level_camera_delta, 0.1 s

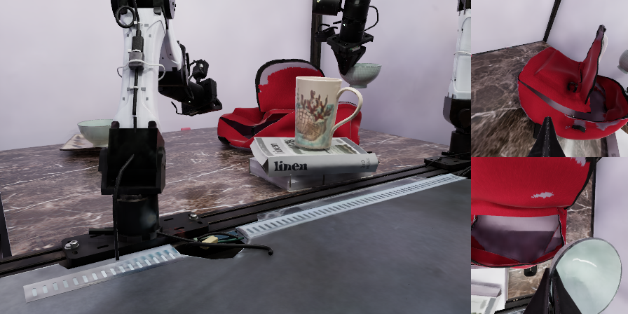R 283 55 1109, 0 89 46, 81 -27 52, 6. L -47 148 1114, 59 37 72, 80 -38 -46, 0. Camera 269, 0 25 97, 100 1 0

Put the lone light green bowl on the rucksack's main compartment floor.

R464501495498494501494 L500500500500500500500
